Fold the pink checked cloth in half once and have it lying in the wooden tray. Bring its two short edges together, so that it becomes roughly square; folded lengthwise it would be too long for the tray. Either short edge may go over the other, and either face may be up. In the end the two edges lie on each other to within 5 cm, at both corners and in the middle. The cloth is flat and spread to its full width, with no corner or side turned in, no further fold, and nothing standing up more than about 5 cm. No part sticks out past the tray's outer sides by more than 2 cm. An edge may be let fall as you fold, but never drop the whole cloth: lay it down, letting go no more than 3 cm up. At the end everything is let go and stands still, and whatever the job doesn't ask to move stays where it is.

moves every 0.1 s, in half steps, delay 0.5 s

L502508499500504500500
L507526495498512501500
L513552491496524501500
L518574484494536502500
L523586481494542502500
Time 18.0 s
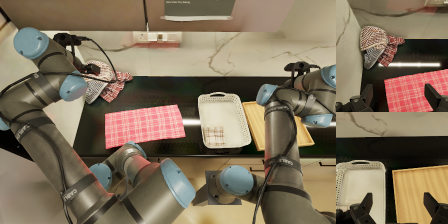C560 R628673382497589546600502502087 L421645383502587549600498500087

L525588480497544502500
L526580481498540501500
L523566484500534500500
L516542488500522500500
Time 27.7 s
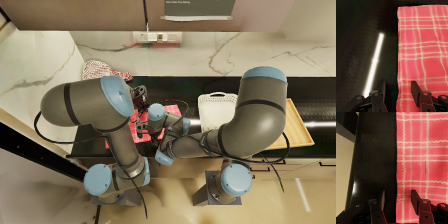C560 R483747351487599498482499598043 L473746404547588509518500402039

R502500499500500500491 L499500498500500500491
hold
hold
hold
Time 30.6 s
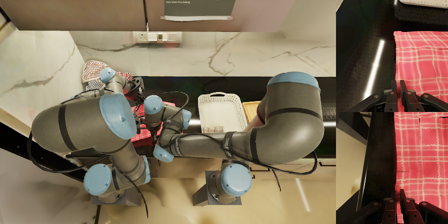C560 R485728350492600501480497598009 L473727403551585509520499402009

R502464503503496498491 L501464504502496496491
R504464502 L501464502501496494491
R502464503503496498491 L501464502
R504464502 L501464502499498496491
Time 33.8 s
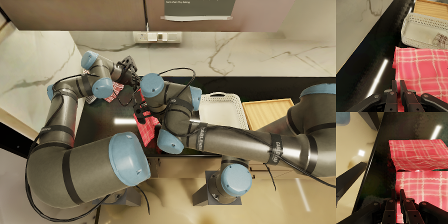C560 R497689351506599511462492592009 L476688402563575519535494407009

hold
hold
hold
hold
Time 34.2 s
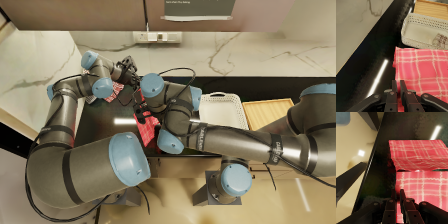C560 R497689351505599511462492592009 L476688402564575519535494407009

hold
hold
hold
hold
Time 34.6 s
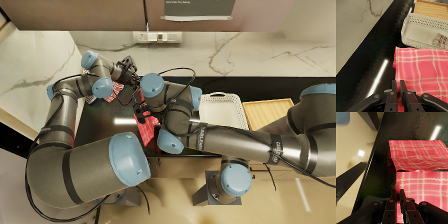C560 R497689352505599511462492592009 L476688402564575519535494407009

R507490500500498500491 L504492499500498500491
R516482501500496497491 L508482497500496497491
R523474501502494496491 L512476496502494496491
R523474501502494496491 L511476495501494494491
R523474498503494498491 L511478495499494496491
R523474498502494496491 L511476495499494496491
R524474500502492496491 L511476495499494496491
R523474501502492496491 L511476495499494496491
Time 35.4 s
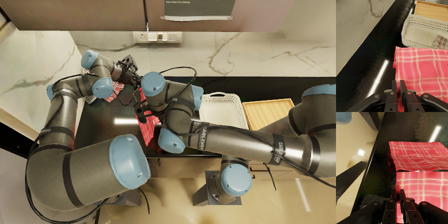C560 R498687352506599511461492592009 L477686402564574521536494407009

R514484500 L508486497
R514486500502496499491 L508486497500496497491
R519486499500496497491 L512486496499496496491
R527478500500494497491 L515480494499494496491
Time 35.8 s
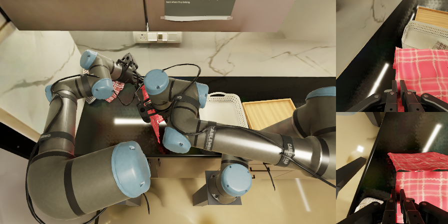C560 R502682352508599513457491590009 L479681401565572523540494409009

R527478500502494496491 L515482494499494496491
R527478500502494496491 L515480494499494496491
R527480500502494496491 L515482494499494496491
R527478500500492497491 L515482494499494496491
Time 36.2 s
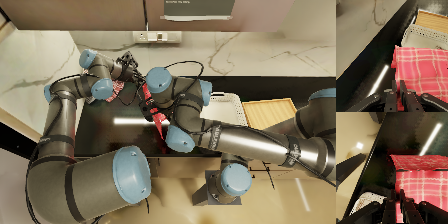C560 R505679352509599514454491588009 L481678400566571525542493410009

R527478500500492497491 L514480495501494494491
R517486500 L509488496
R518488502502496499491 L512490496
R521488502502496499491 L514490495499496498491
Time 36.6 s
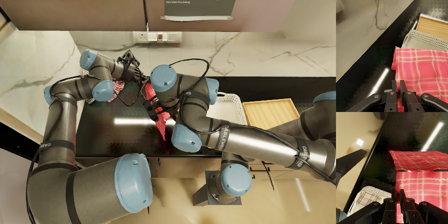C560 R510675352510598516450491586009 L484674399567569527545491411009

R530484501502494496491 L518486494499494496491
R530484501502494496491 L517484496499492496491
R530482501502494496491 L518486494499494496491
R530482501500494497491 L518486494500494497491
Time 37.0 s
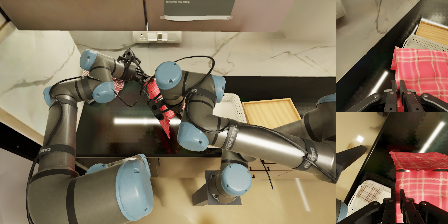C560 R514672352511598517447492584009 L486671399568567530548490413009

R530484501500494497491 L518486494499494496491
R528484502500492497491 L518486494499494496491
R518488502 L512490496
R521490502502496499491 L512492496500496497491
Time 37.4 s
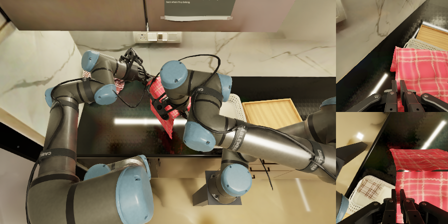C560 R519669353512598518444492582009 L489668398568566532551489414009

R524490503503496498491 L514492495
R532488504502494496491 L520490493499494496491
R531488502502492496491 L521490495499494496491
R531486502500494497491 L519490496501494494491
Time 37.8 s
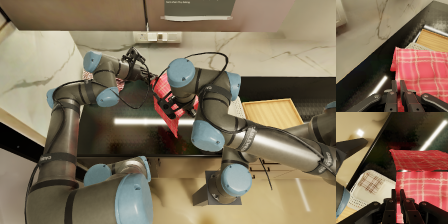C560 R524666353513597519440492580009 L492665397569564534553487416009

R531486502500494497491 L519488496500494497491
R531488502500494497491 L520488493499494496491
R531488502502492499491 L521490495499494496491
R521492502 L512496496
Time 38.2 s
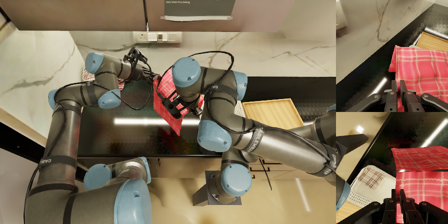C560 R528664354514597521438492578009 L495663396569563536555487418009

R524494503500496497491 L513496498500496497491
R525494504502496496491 L515494497
R532490504502494496491 L522492496500494497491
R532490504500494497491 L522494496500494497491
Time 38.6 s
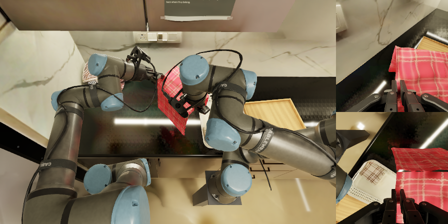C560 R534662354515596522434493575009 L499661396569561539558485420009

R534492503500494497491 L522494496499494496491
R532490504500494497491 L521494495499494496491
R531490505503494498491 L519494496498494497491
R533492506500494497491 L520494498498494497491
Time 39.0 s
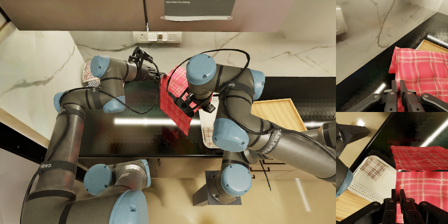C560 R538660355515596524432493573009 L501659395569559541560484421009

R522494504 L513496498
R524498503500496497491 L514498500500496497491
R524496503502494499491 L514498500
R533494506502492499491 L523498498500494497491
